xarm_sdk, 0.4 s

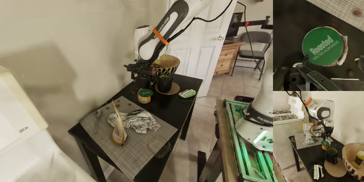R 573 -84 110, 3 -4 -100, 100 6 2, 88. Camera 306 577 549, 36 -75 -55, -91 -40 -5
arm.set_servo_cartesian([573.4, -84.0, 110.2, 178.6, 2.1, 93.5])
arm.set_gripper_position(847)

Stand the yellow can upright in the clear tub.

arm.set_servo_cartesian([568.2, -217.8, 170.6, 180.3, 1.5, 100.1])
arm.set_gripper_position(850)
